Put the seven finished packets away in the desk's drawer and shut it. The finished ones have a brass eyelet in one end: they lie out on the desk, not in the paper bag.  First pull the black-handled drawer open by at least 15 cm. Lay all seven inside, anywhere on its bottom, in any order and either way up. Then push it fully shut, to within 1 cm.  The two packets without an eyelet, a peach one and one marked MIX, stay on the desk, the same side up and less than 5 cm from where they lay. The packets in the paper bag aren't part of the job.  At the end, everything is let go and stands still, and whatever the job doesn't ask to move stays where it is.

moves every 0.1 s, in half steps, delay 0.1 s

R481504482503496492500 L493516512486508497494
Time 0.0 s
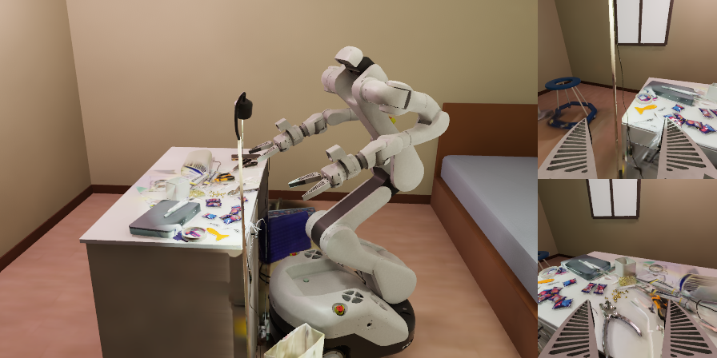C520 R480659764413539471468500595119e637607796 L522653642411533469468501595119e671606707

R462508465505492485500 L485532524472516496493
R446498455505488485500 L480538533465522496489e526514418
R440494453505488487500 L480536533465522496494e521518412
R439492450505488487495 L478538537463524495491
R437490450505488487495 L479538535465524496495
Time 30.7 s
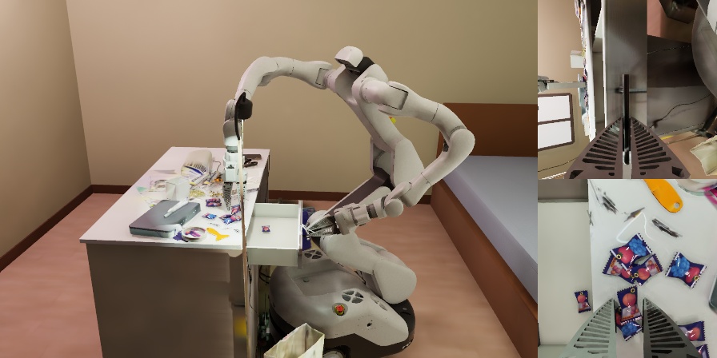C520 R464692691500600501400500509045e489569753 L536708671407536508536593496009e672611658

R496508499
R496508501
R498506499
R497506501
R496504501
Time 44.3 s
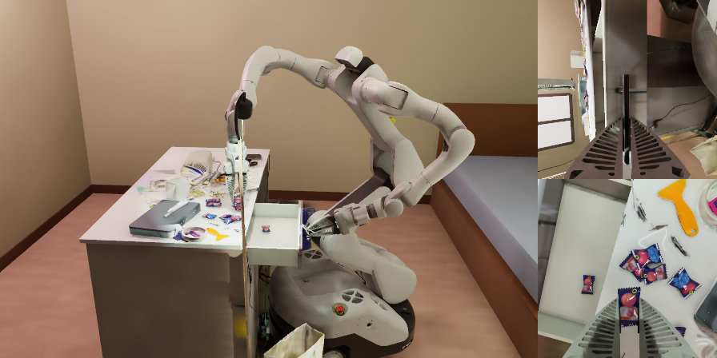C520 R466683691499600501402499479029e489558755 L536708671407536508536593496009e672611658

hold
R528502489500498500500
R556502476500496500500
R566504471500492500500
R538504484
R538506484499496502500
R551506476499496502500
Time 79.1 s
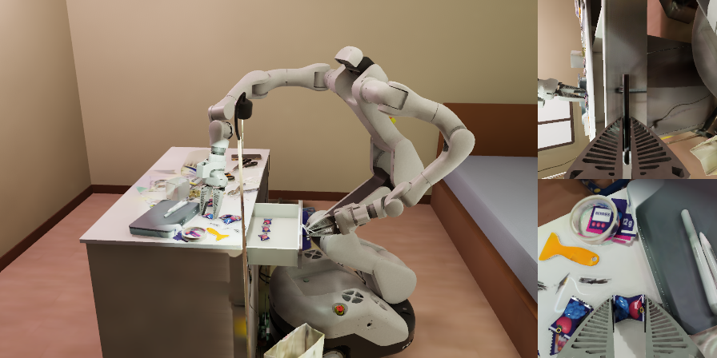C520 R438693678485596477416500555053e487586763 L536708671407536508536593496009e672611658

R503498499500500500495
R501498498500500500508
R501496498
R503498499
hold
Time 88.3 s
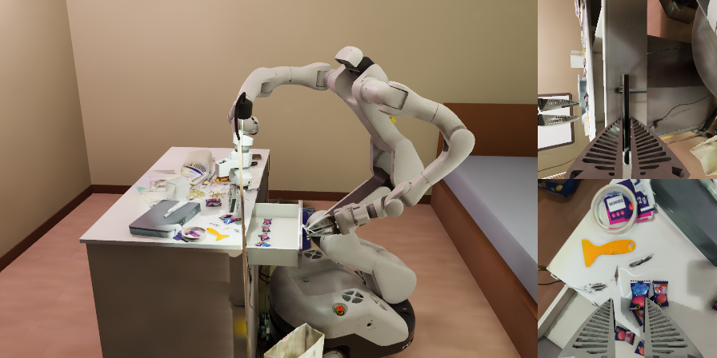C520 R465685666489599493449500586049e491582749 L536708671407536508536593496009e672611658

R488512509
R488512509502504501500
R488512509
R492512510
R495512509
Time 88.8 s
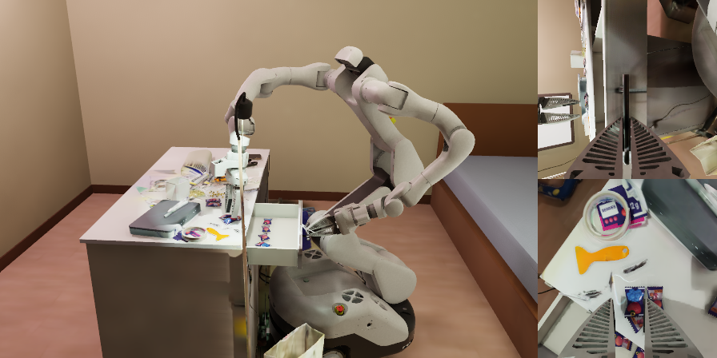C520 R462686667488599494451500587049e491582749 L536708671407536508536593496009e672611658

R500510506
R502510505
R502510505
R502510505
R502510505
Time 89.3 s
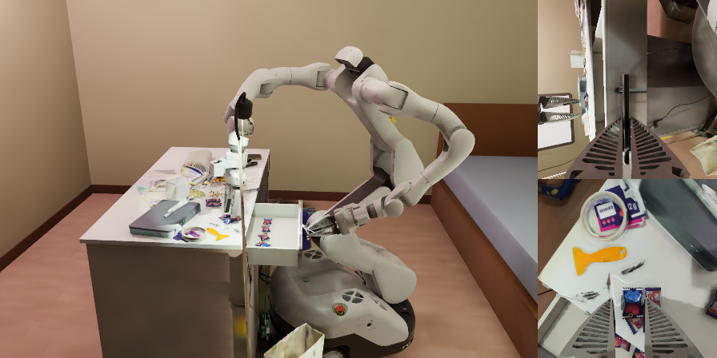C520 R461686667488599494451499587049e491583749 L536708671407536508536593496009e672611658

R503506503
R502504501
hold
hold
hold
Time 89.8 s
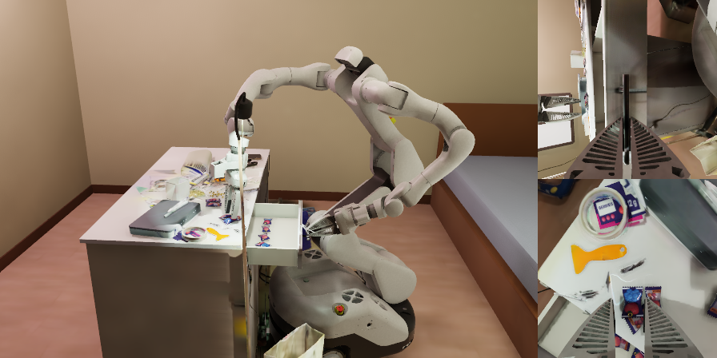C520 R461687667488599494451499587049e491583749 L536708671407536508536593496009e672611658

hold
R499506502
R499510502
R499512502
R498508499
R500508500
R500510500
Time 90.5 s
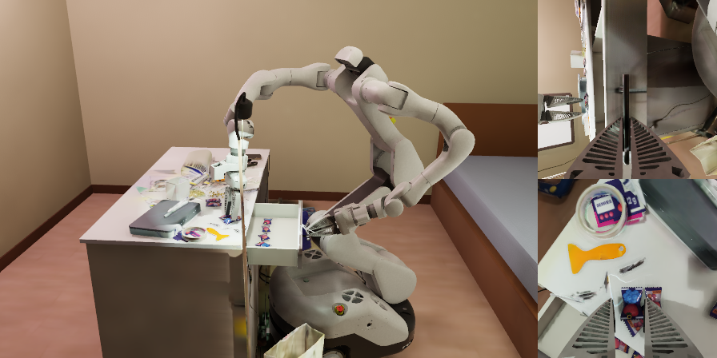C520 R461689668488599494451499587049e492584749 L536708671407536508536593496009e672611658

R500510500
R501510498
R501510498
R502506494
R505502491
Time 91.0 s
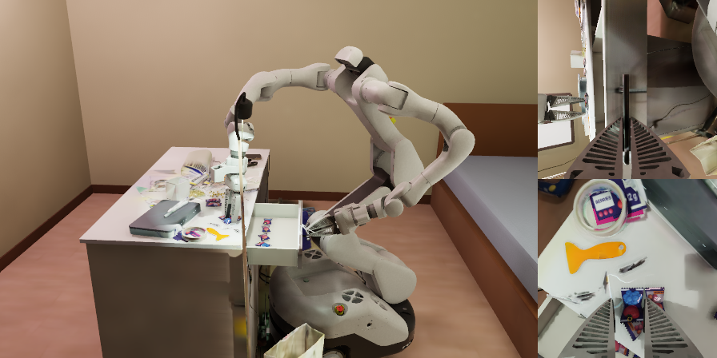C520 R461691668488599494451499587049e492586749 L536708671407536508536593496009e672611658

R505500493
R505500491
R506500489
R507500492
R509498493
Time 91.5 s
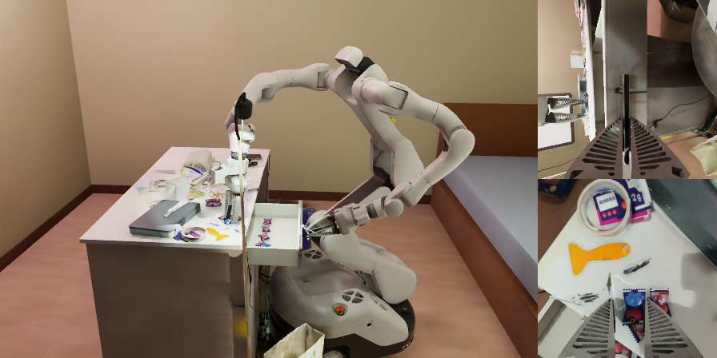C520 R462692666488599494451499587049e493586747 L536708671407536508536593496009e672611658

R510498491
R508498490
R503496497
R501496504
R497496508
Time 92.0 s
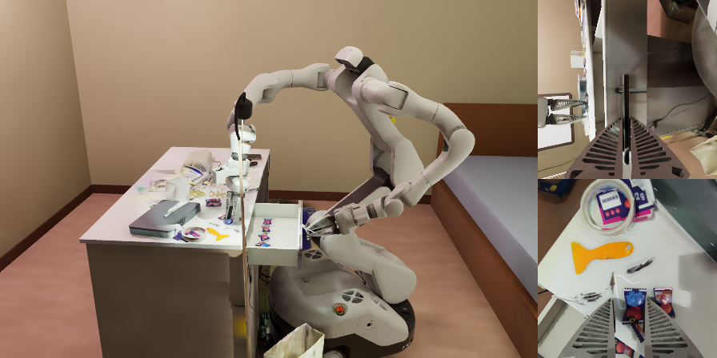C520 R463692665488599495451499587049e494587746 L536708671407536508536593496009e672611658

R494494506
R495496502
R496500499
R497502497
R496504499
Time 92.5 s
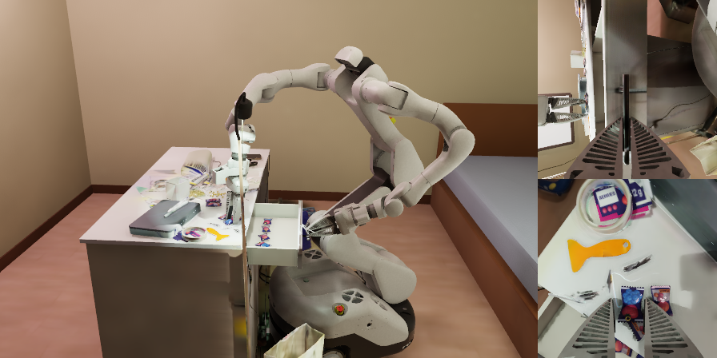C520 R462693666488599495451499587049e493587747 L536708671407536508536593496009e672611658

R498508499
R498508499
R501504498
hold
hold
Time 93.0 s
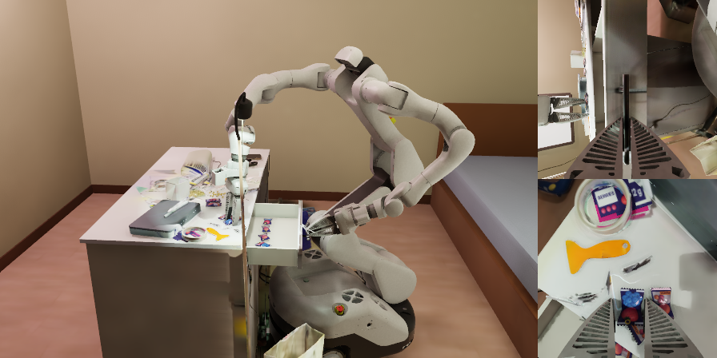C520 R462694666488599494451499587049e493588747 L536708671407536508536593496009e672611658

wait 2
R500502500
R500502500498500499495
R500500500498500499495
R499500502499500502495
R497496503500500500495
R497494503500500500495
R497496501500500500495
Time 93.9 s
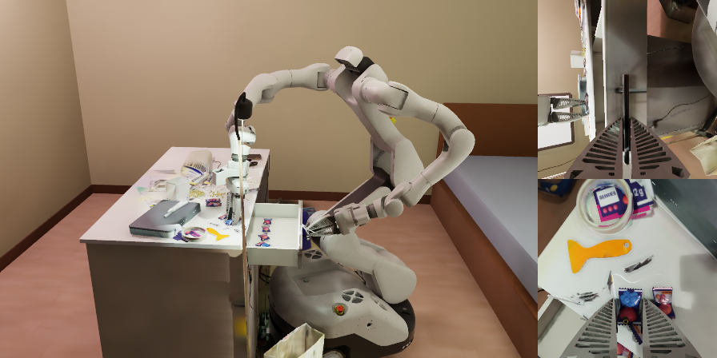C520 R462694666488599494451500587040e493587747 L536708671407536508536593496009e672611658

R500496500500500500495
R497496501500500500495
R497496501500500500495
R496496501500500500495
R497496501500500500495
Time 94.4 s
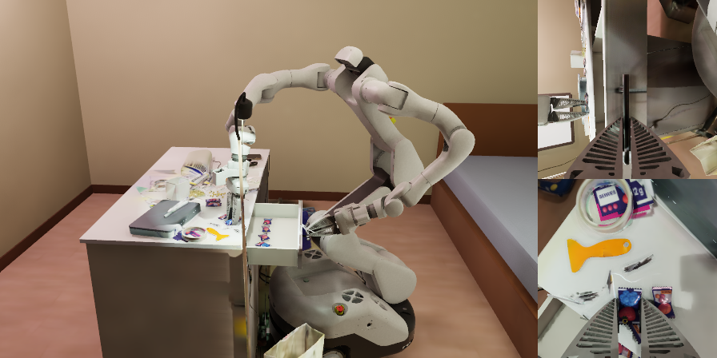C520 R463694666488599494450500587036e493587748 L536708671407536508536593496009e672611658

R498498499500500500508
hold
hold
hold
hold
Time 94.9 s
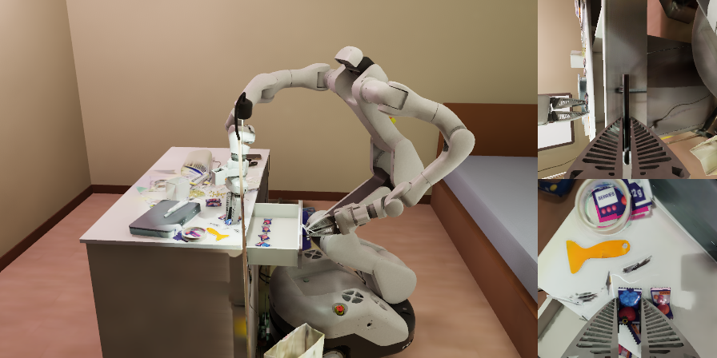C520 R462694666488599494451500587036e493587748 L536708671407536508536593496009e672611658

R500500500500500500514
R500500500500500500506
hold
hold
hold
hold
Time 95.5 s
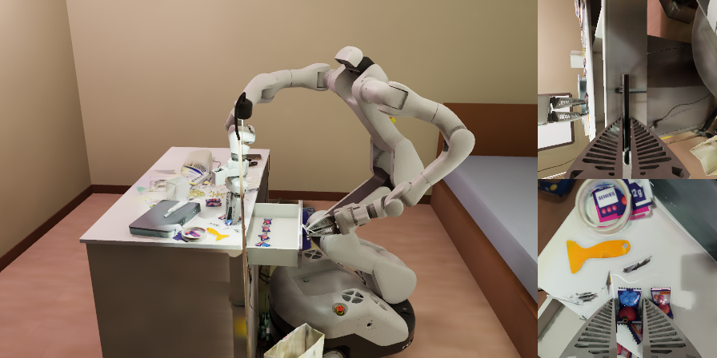C520 R462694666488599494450500587042e493587748 L536708671407536508536593496009e672611658

hold
R500500500500506500500
R500502500500510500500
R500502500499510502500
R500504500500508500500
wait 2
